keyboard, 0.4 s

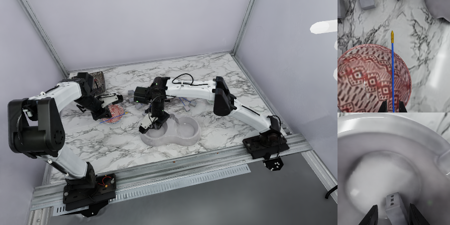R -57 736 478, -9 99 -11, -77 0 63, 36. L -279 677 496, 31 93 20, 46 3 -89, 13. Camera 768, 0 80 60, 100 0 0

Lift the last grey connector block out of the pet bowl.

R> a1 r1 w1 x34 L> x1
